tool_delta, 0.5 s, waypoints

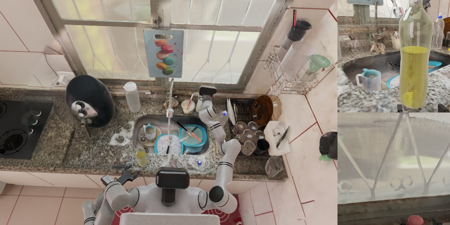R 271 1048 847, 12 48 87, 99 0 -14, 50. L -201 1240 361, 59 31 75, 79 -1 -62, 63. Camera 1281, 1 84 54, 100 -2 0

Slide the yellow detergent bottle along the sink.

R498497474502499499506 L512500554500500500501
